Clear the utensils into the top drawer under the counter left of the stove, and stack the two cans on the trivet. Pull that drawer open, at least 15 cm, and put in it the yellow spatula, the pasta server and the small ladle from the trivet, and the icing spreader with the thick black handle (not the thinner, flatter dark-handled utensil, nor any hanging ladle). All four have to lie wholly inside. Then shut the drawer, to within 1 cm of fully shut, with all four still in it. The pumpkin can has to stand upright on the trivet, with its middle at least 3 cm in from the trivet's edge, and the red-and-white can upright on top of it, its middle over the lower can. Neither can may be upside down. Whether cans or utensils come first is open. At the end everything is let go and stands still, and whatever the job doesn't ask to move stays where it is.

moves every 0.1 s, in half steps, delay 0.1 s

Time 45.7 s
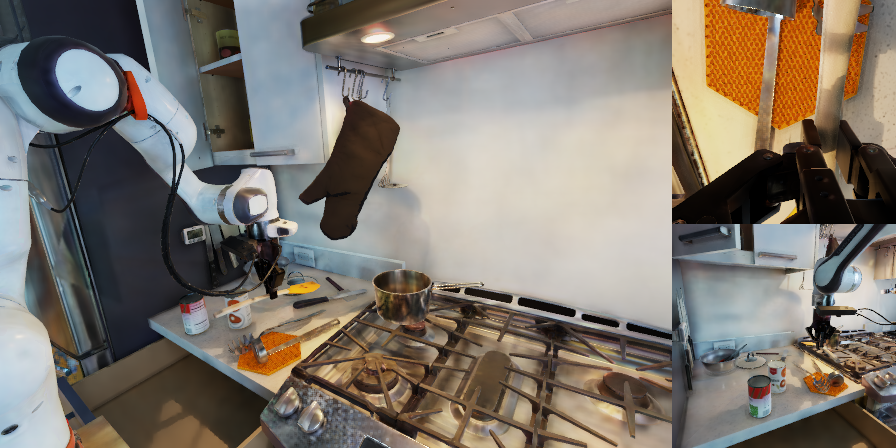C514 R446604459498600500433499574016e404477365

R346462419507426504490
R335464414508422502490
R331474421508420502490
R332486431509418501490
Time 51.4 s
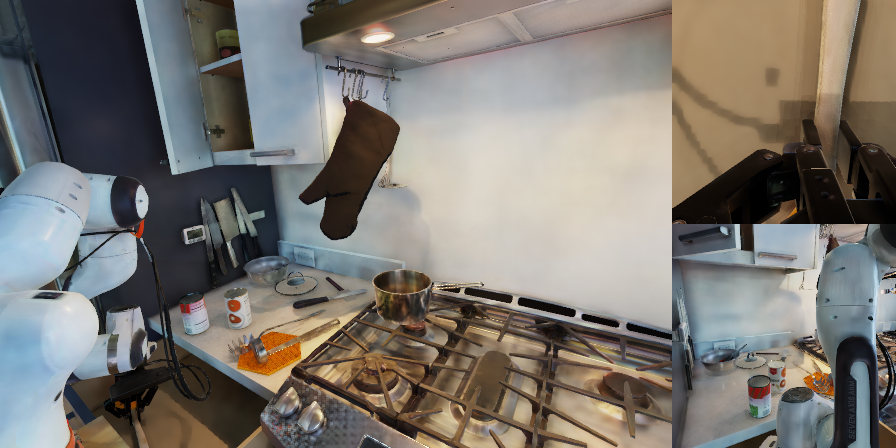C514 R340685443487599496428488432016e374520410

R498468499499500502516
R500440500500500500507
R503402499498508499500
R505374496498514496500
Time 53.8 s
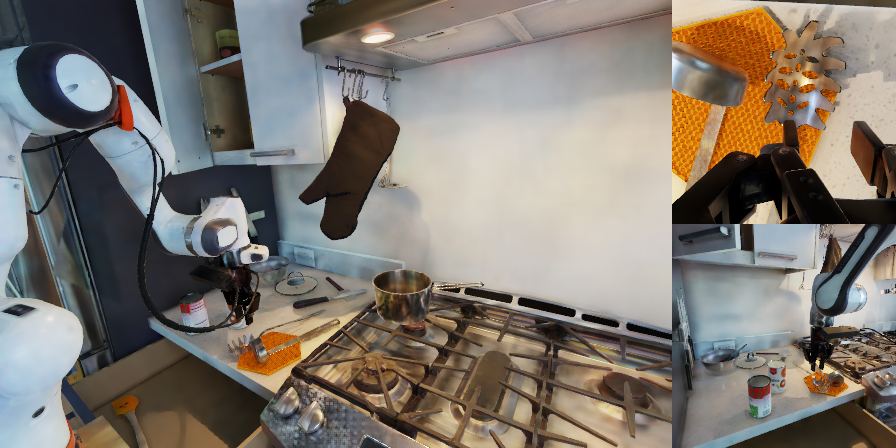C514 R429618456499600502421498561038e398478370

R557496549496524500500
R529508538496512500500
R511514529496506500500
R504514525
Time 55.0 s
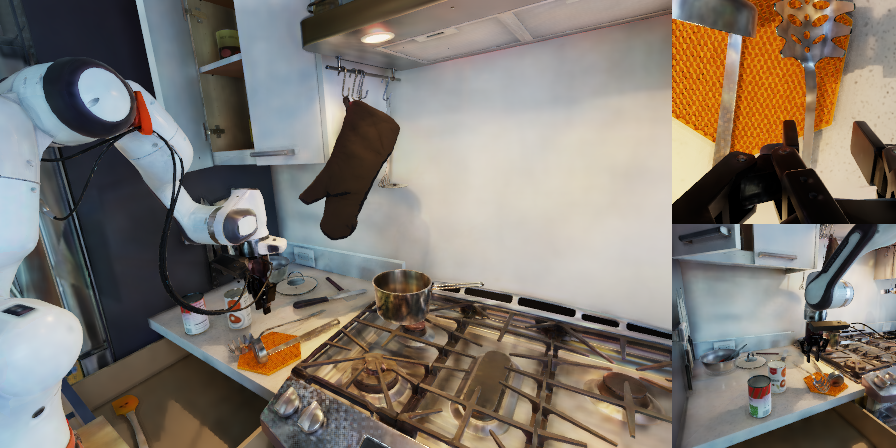C514 R439617464500600500430500572038e401481376

R500496496
R498496496
R498496496
R498496496
R498496496
R498496496
R498496496
R498496496
R498496496
R498498496
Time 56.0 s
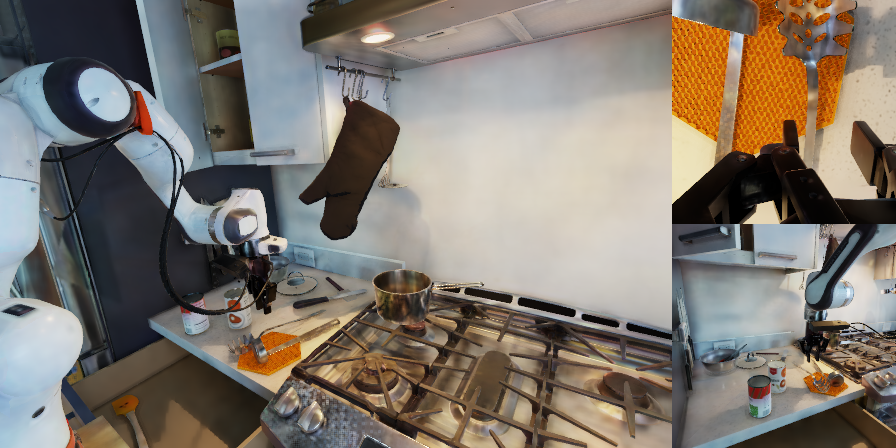C514 R439617463500600500430500572038e401481376

R498500496
R498500496
R498502496
hold
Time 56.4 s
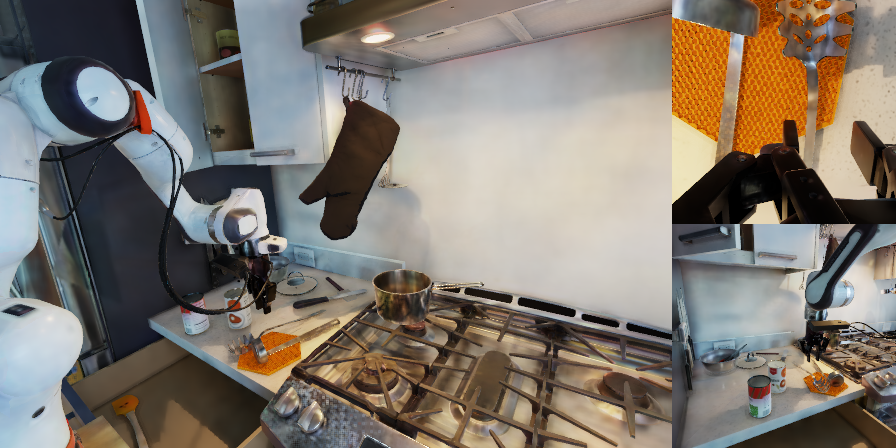C514 R439617463500600500430500572038e401481376

hold
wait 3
R503518506
R506534513502496501500
R511558520
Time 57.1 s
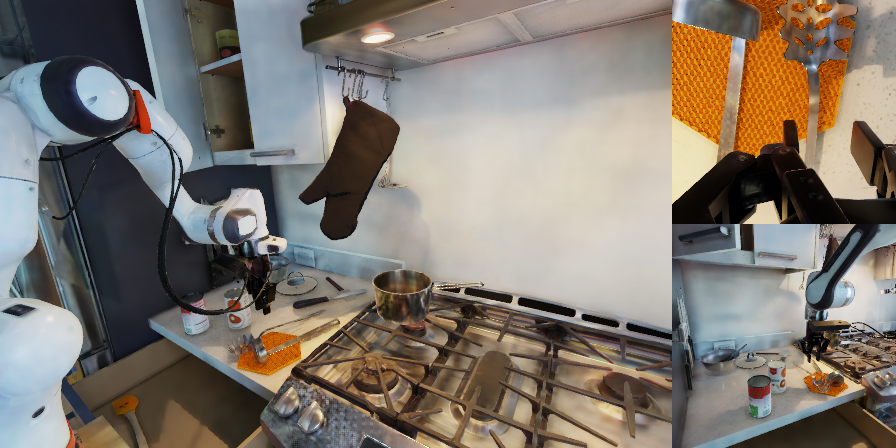C514 R439617463500600499430500572038e401481376

R516580528503494499500
R518592533
R519596536
R516590537
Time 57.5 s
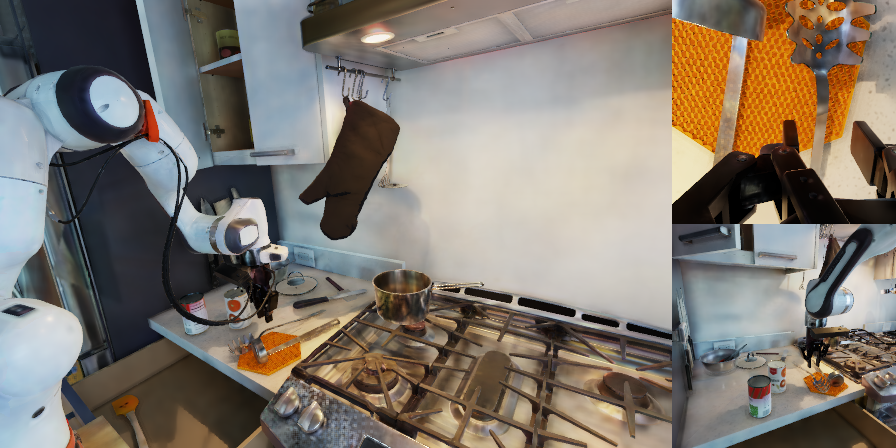C514 R440624463501600499428501570038e402484380

R516582537
R515568534
R514556531
R510540527
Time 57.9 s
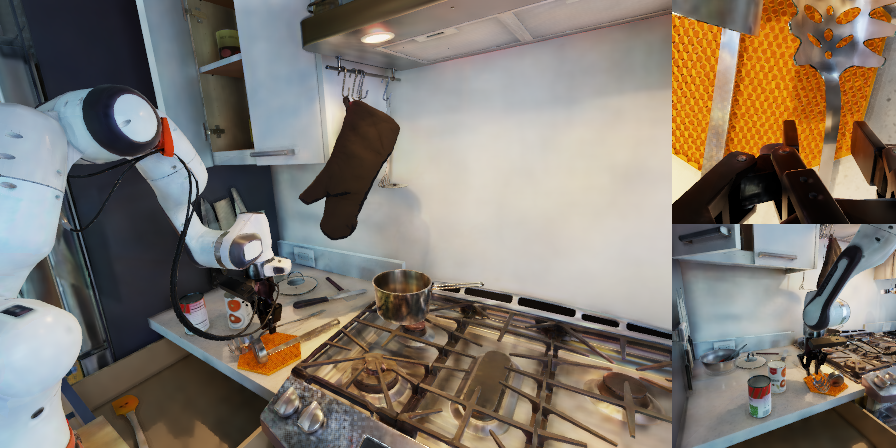C514 R441634464501600499428502569038e404489386

R507528525
R505520524
R505516524
R506516522503502502462
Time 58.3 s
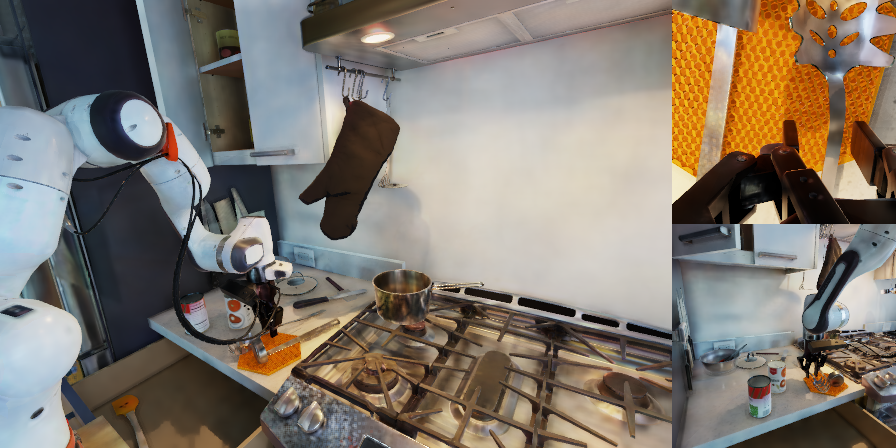C514 R441636464501600499428502569038e405490388

R506516522503502502462
R506516517503502502467
R506514513502500501477
R503510506500500500487
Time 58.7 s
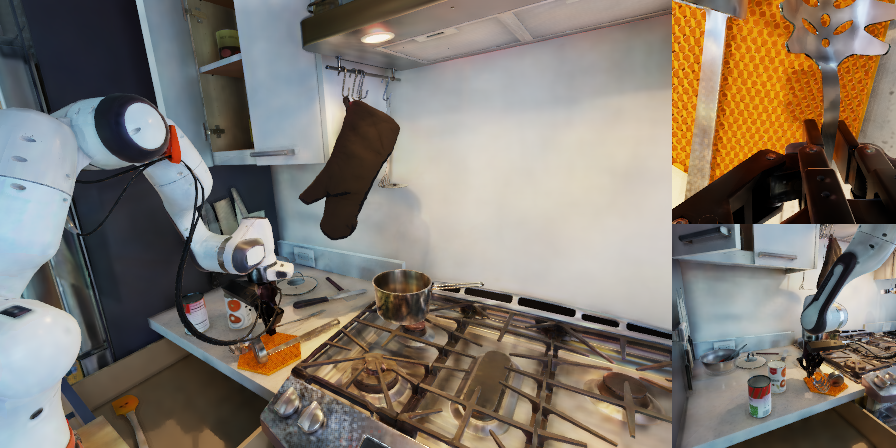C514 R441637466500600500428500570012e405491389

R502508504500500500490
R501508503500500500490
R501508503500500500490
R501508503
R501508503
R501508503
R501508503
R500494500
R498480499
R496452495
R492424491
R480386475
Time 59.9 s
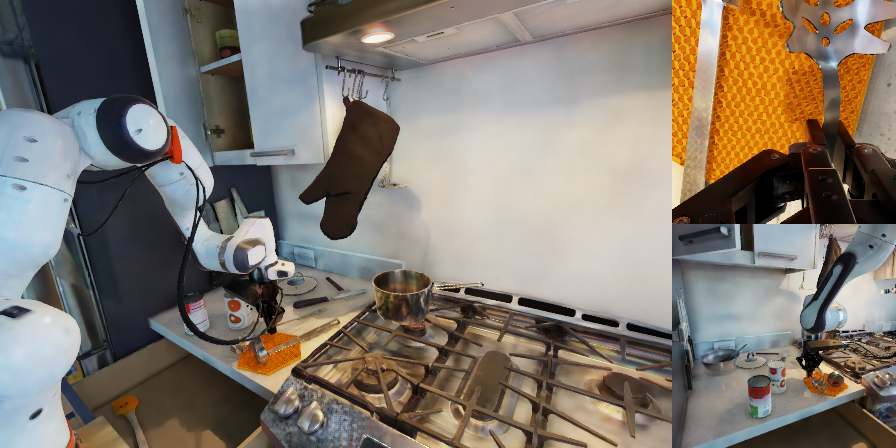C514 R442636468500600501428499570010e405491388

R468356459
R460340445
R454338432
R458360428494502499490
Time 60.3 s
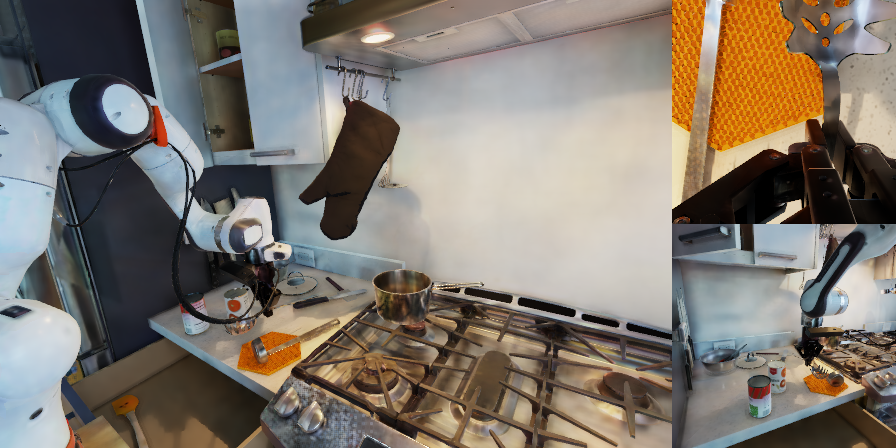C514 R440620469499600503428497569010e403484380

R463382428493502496490
R474424437493502496490
R482456446493502496490
R489478455493504496490
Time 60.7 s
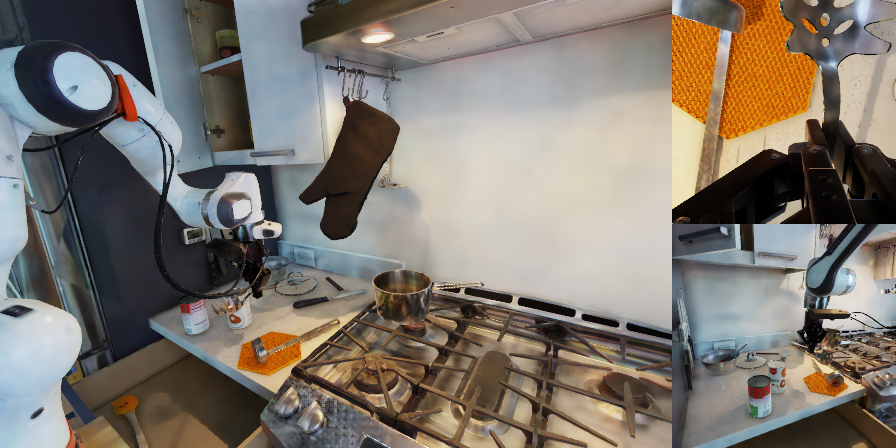C514 R436605465498600503427497569010e399477369

R493488459493504496490
R494488462493504496490
R495486465493502496490
R496484470
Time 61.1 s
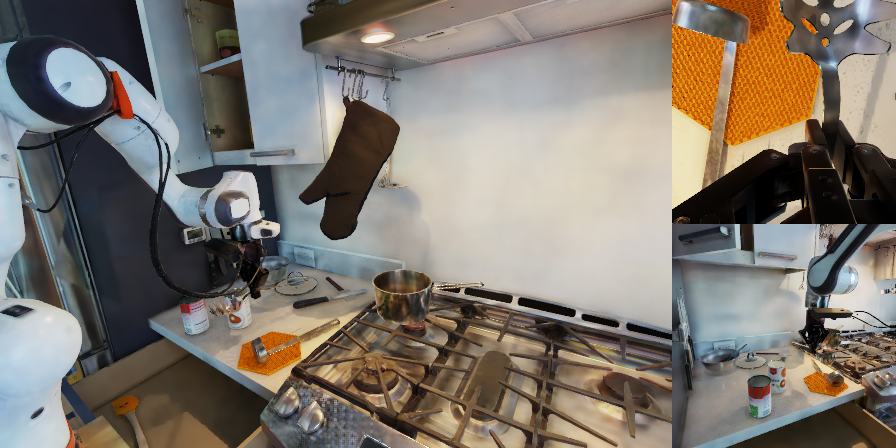C514 R435605462499600501428498569010e399476367

R496484479
R498488487
R499496495
hold
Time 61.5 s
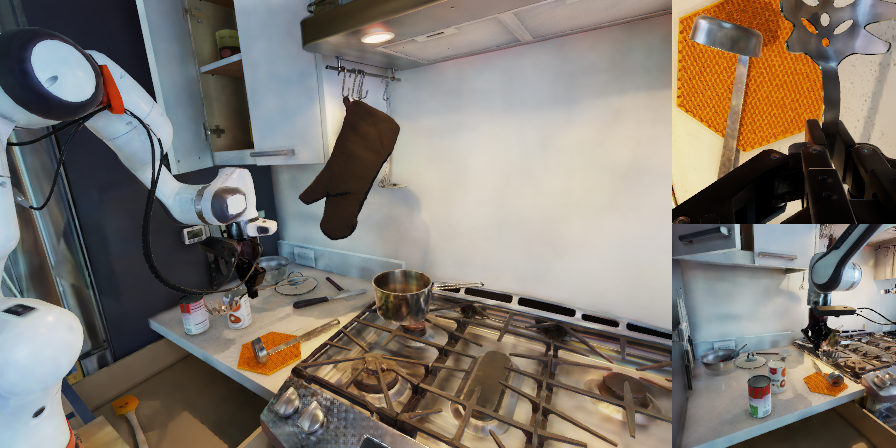C514 R434603459500600500428500570010e398475364

R501504503
R501504505
R503504506
R503504506
R503504506
R503504506
R503504506
R503504506
R503504506
R503502506
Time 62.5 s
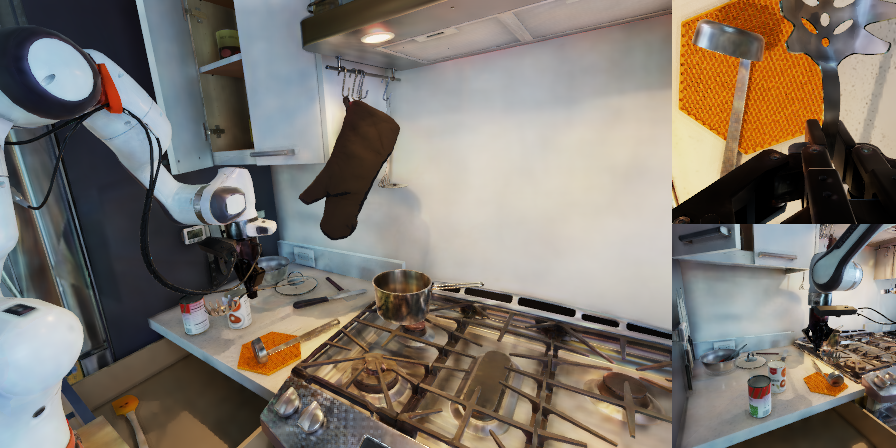C514 R434603458500600499428500570010e397475364

R503500506
R503500506
R502500504
hold
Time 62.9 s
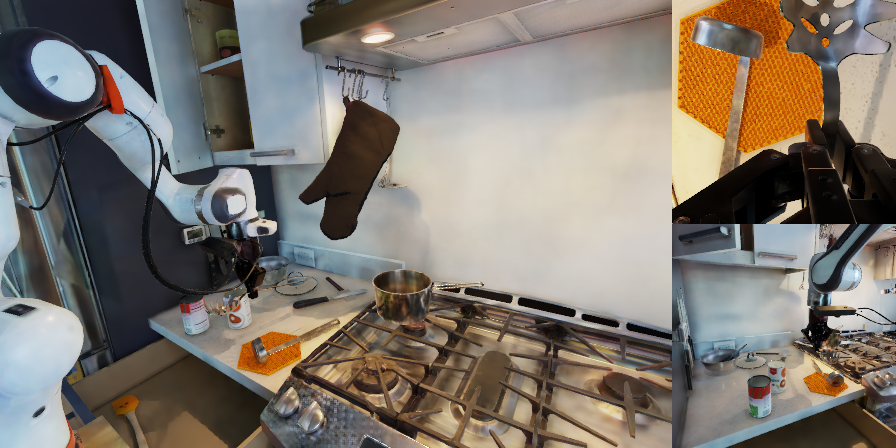C514 R434603459500600499428500570010e398475365

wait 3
R498502471
R496504442
R492508394
R488508352
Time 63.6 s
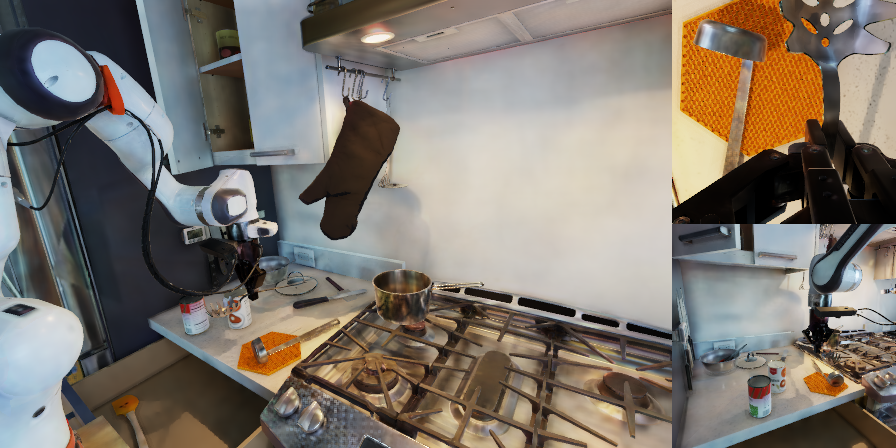C514 R435604457500600498429501570010e398475363

R475506322
R461502307507498500490
R435498320507492500490
R412498339504488500490
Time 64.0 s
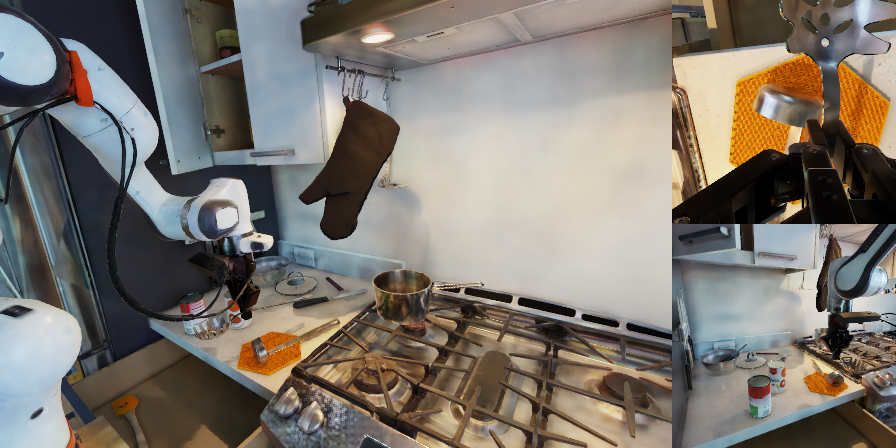C514 R433608436499600497429502570010e396471351

R396496376500466500490
R389496409497446501490
R383496440492432502490
R381496457489426503490
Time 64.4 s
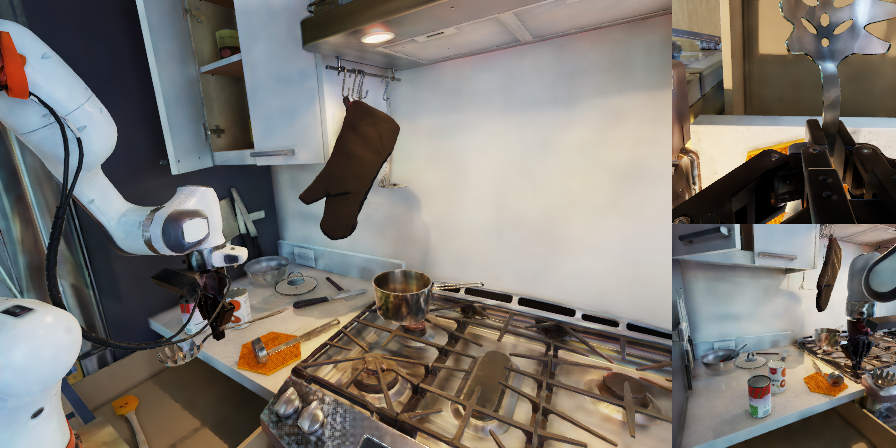C514 R420609420499600494418503557010e391469336

R382496472485424503490
R385496483485424503490
R389504489483424502490
R393510494483424502490
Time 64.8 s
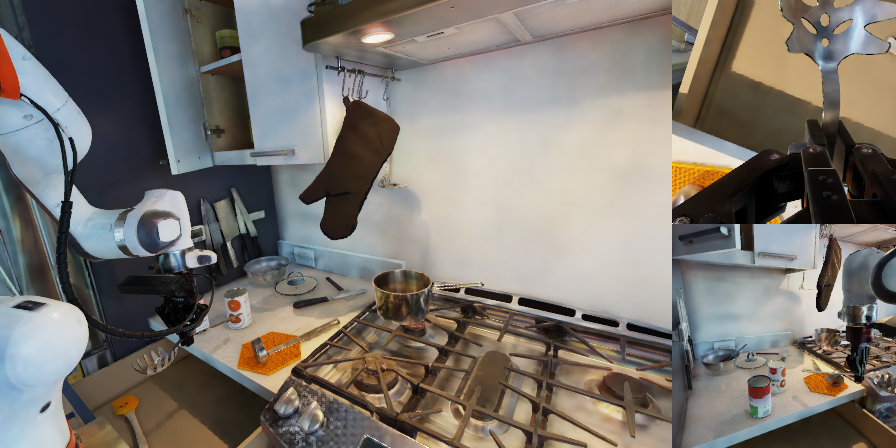C514 R401610417502599487402504518010e389469334

R401526501480424502490
R406540504480422502490
R417568508484436504490
R426588508488450505490
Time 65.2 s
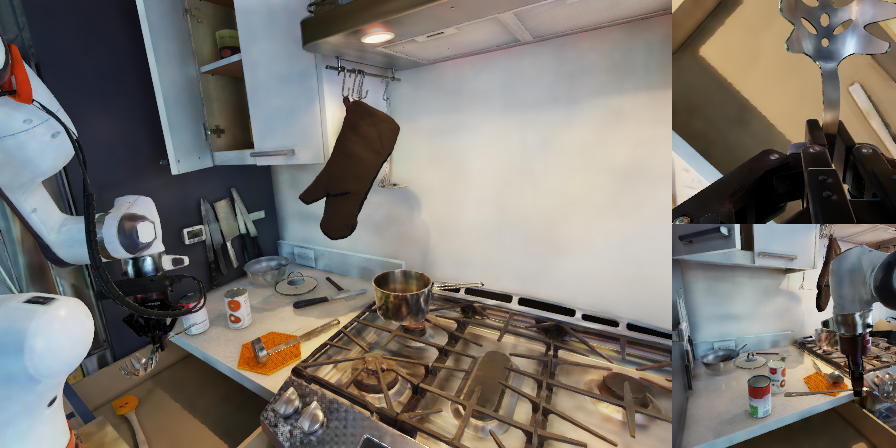C514 R387613417506598482401503484010e388469340

R442626513499470509490
R455654514506484513490
R475676511509494517490
R490690501510498519490
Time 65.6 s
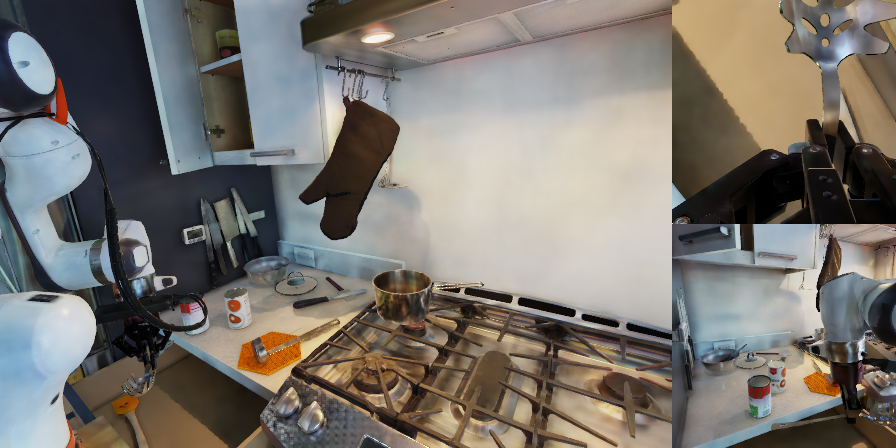C514 R379628419505599484405500468010e386473358

R501694498511502520490
R510694499513504521490
R509686501514504520490
R506678506512504519490
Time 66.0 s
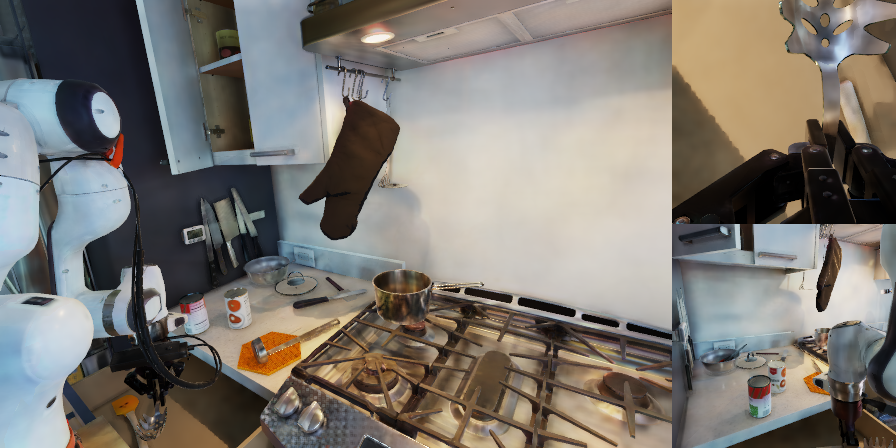C514 R379655419496599490406493467010e388486384

R501652510510504515490
R494628510507502511490
R490598513507502508490
R487574511506500506490
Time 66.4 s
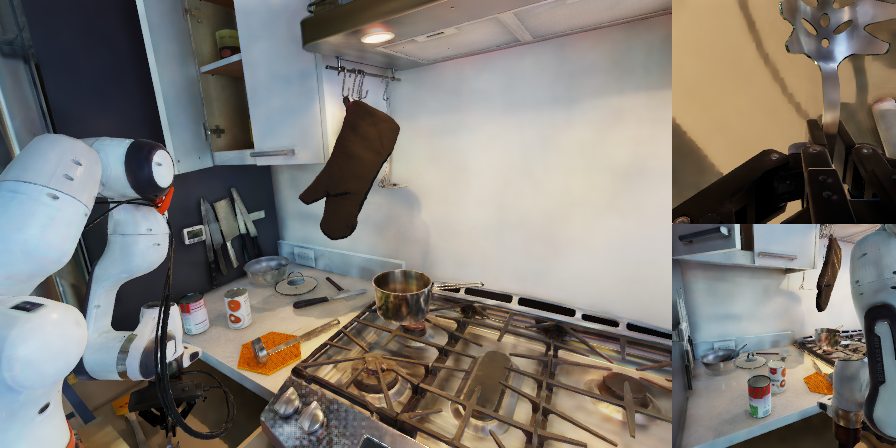C514 R381676419490599494406489469010e396506403

R488544509
R490520506
R493504505
R494496503
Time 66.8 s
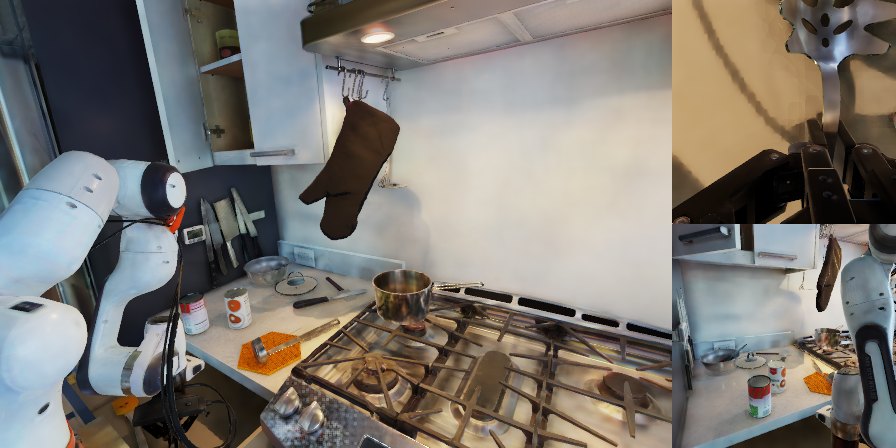C514 R380684420489599495406488469010e397516408

R495494501
R494494499
R494494499
R498494496
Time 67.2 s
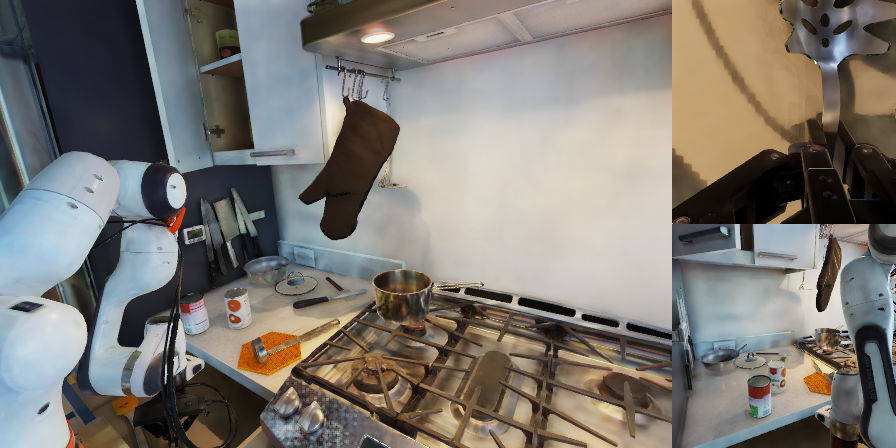C514 R380684420489599496406488468010e397516409

R499496495
R501496494
R501496494
R500498496
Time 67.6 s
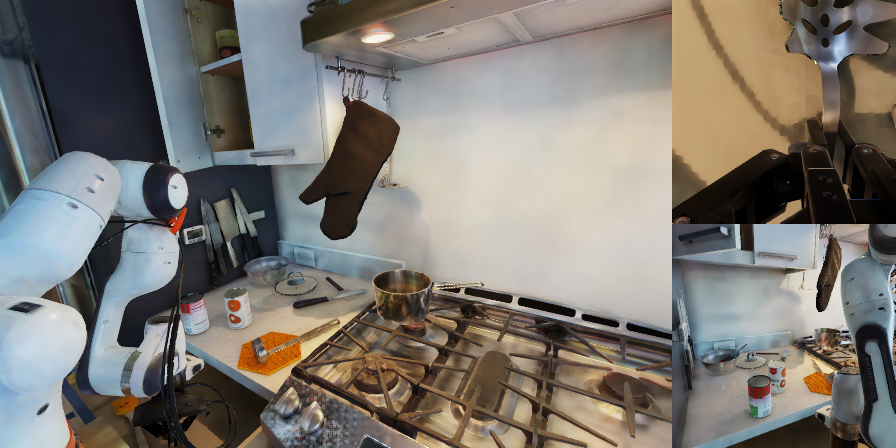C514 R380684420488599497406488468010e398516409

hold
hold
hold
hold
R499496502498500499517
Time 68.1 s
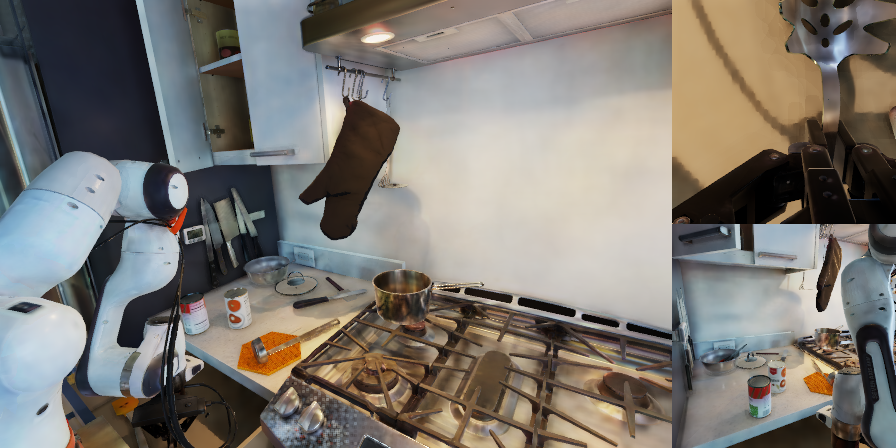C514 R380684420488599496406487468010e398516408

R499494502498500499517
R499464502498500499516
R502434501498500499514
R503392499500508500500
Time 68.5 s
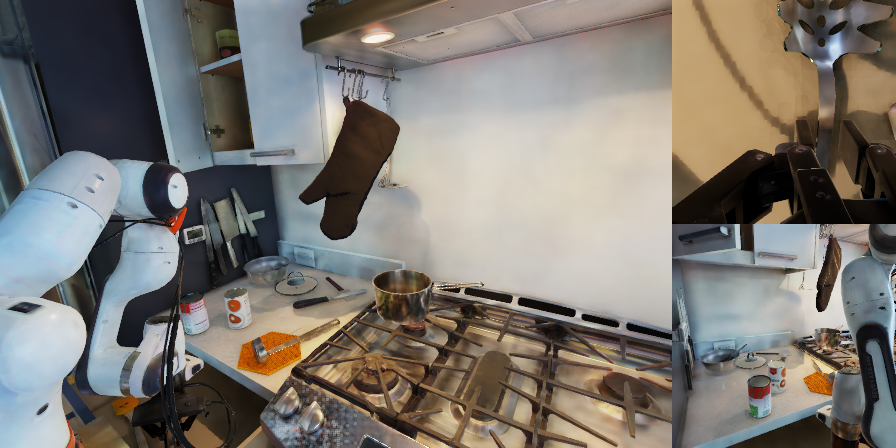C514 R379683420488599497406488468025e398514407

R503362495498518499500
R508332493501536498500
R517312491502550497500
R543310502503558495500
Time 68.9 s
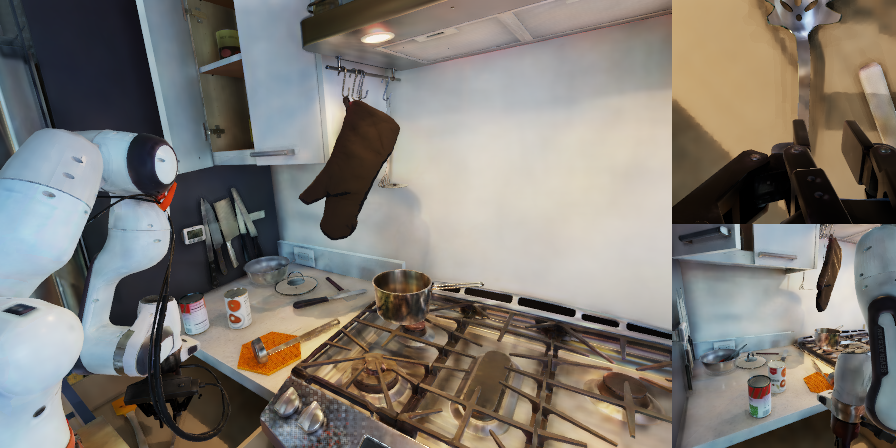C514 R379667423487599501404487476027e399500397

R569314512503562495500
R602336531504564493500
R627354543504566493500
R637372551504568493510
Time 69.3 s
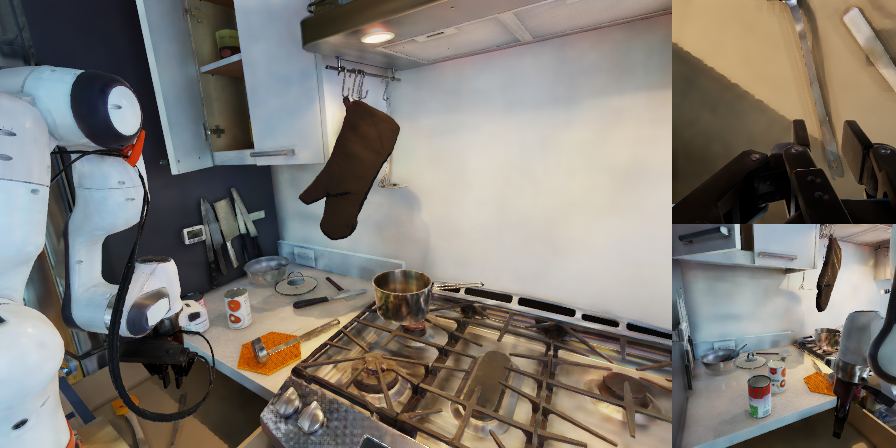C514 R387642428489599509401488504027e399480375

R634382556503566495510
R627388564505564496507
R624390573507564500500
R626394574509566501500
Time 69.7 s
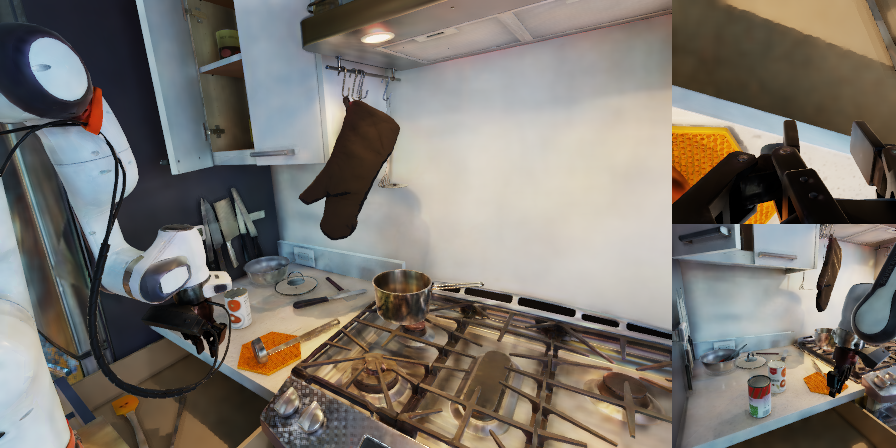C514 R410626435497599515406492534037e395473359

R631396573508566502500
R638404570508566502500
R643408568508564502500
R649438569508562502500
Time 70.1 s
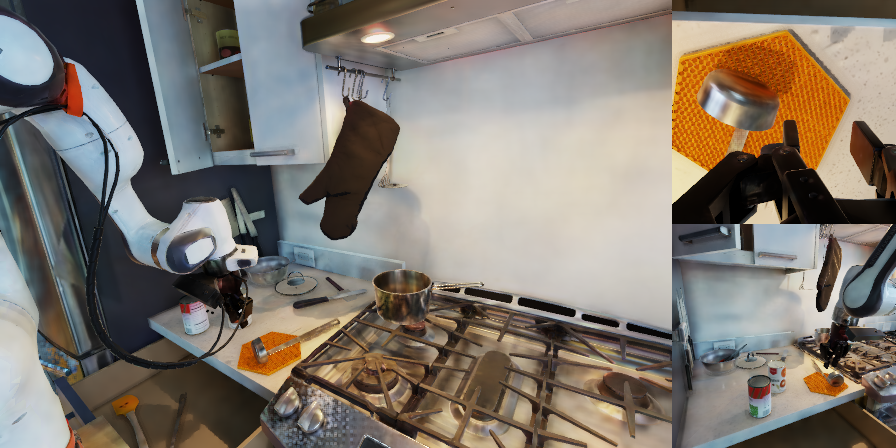C514 R430612445504598521421491561037e393472355

R654466570508560502500
R640528566504542505500
R624582564500526507500
R591606559499514509500
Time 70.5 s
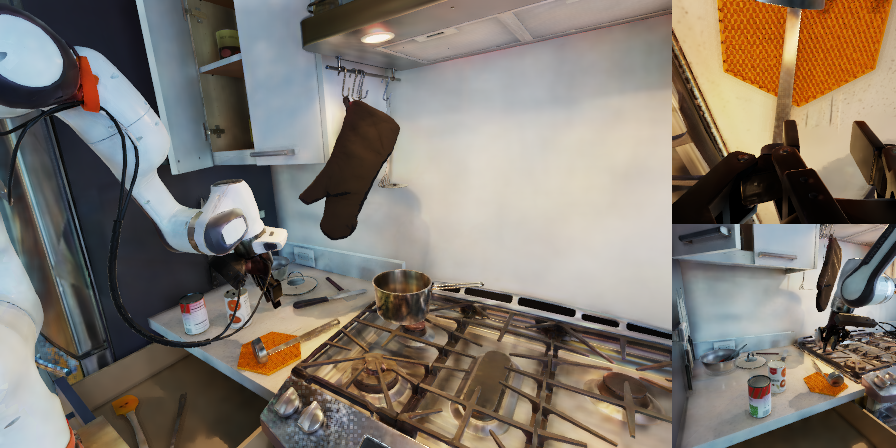C514 R453606451513597523438490578037e401473356

R565610556501508510500
R535580548502506508500
R516546541501506505500
R508520534
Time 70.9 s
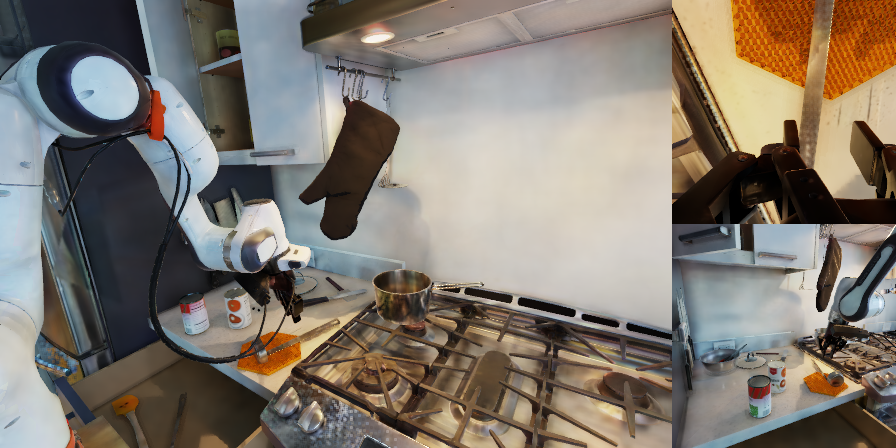C514 R462619454510597522441488580037e415479365

R504504530
R505500524
R505502519
R505506515
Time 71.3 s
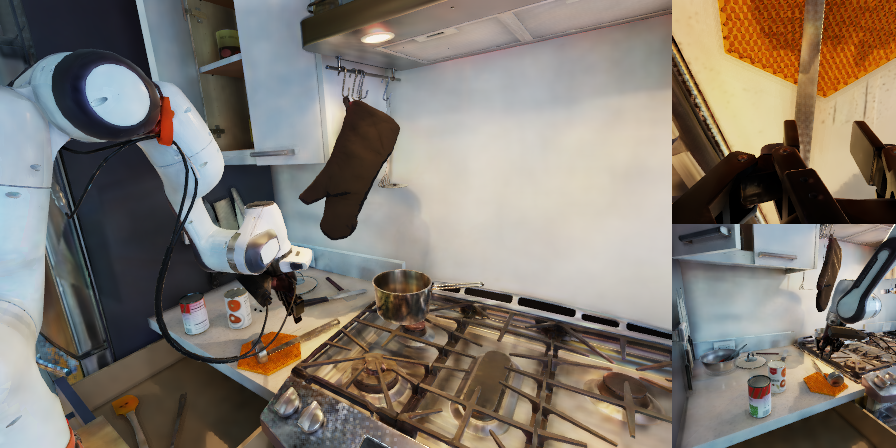C514 R462620457510597522442488580037e417481367

R504508509
R502508504
R500504500
hold
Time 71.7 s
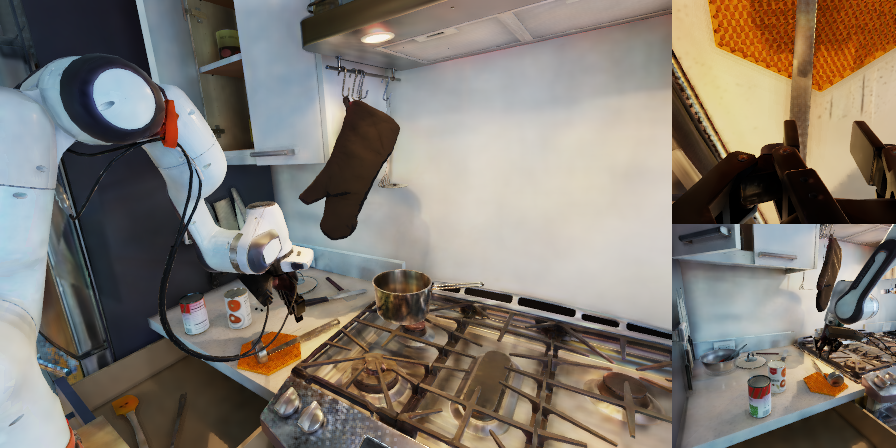C514 R463621458510597522443487581037e418482368

hold
R498498496
R498498496
R498496496
R499496497
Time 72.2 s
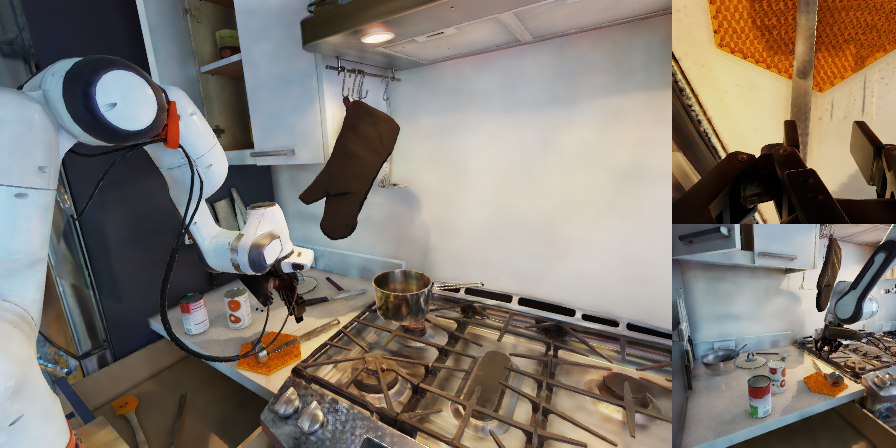C514 R463621458510597522443487581037e418482368

R499496497
R499496497
R499496497
R499496497
R499496497
R499496497
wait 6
R506518506
R516536512
R527560522
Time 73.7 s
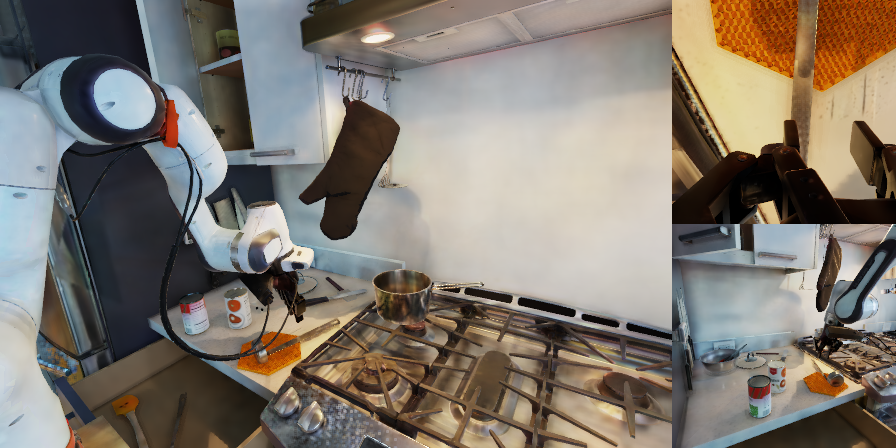C514 R463621458510597522443488581037e418482368

R537580533
R540590543
R538592550
R532584548
